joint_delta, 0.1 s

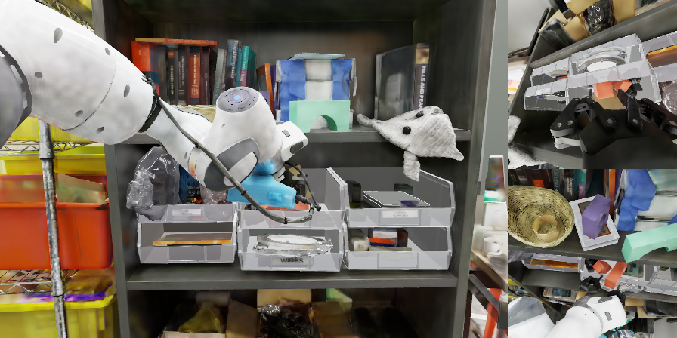R joints 18 -18 -22 -134 18 162 -30, 618 -45 228, 72 12 -69, -17 99 1, 62. Camera -85 -418 449, 82 54 -19, 55 -84 -1

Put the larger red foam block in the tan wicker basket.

R514521489511517510487501
